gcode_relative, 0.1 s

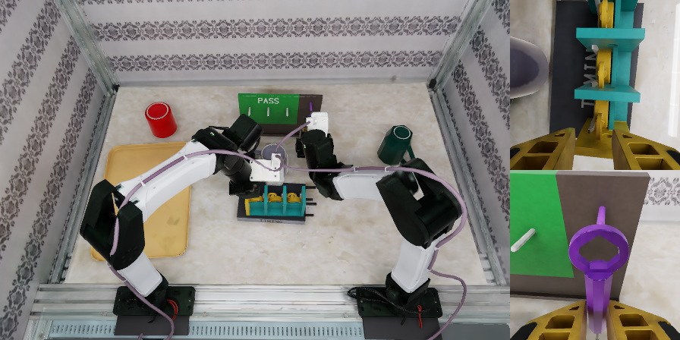R 440 -107 129, 94 3 -34, 3 -100 1, 12. L 257 49 144, 10 -35 -93, -99 -1 -11, 24. Camera -185 17 963, 51 3 -86, 1 -100 -3

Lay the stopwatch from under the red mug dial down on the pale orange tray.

T1 G91 G1 X-10.1 Y-1.1 Z9.5 A-0.3 B-1.1 C2.0 S0.0
T2 G91 G1 X0.3 Y-0.2 Z-0.2 A0.0 B0.0 C0.0 S23.9
